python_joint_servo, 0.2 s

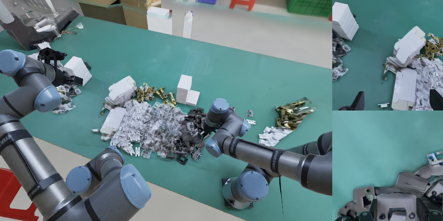R joints -42 -79 -142 -48 93 188, 299 -228 75, -3 5 -100, -63 78 6, 57. L joints -45 -53 -110 -86 69 42, 376 428 439, 49 -2 -87, -3 -100 1, 88. Camera -142 -27 1057, 53 3 -85, 3 -100 -2
right.servo_j([-0.741, -1.377, -2.487, -0.837, 1.625, 3.289])
right.gripper.move(0.057)
left.servo_j([-0.790, -0.922, -1.917, -1.505, 1.204, 0.727])
left.gripper.move(0.088)

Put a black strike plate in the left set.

right.servo_j([-0.966, -1.562, -2.305, -0.859, 1.624, 2.838])
right.gripper.move(0.040)
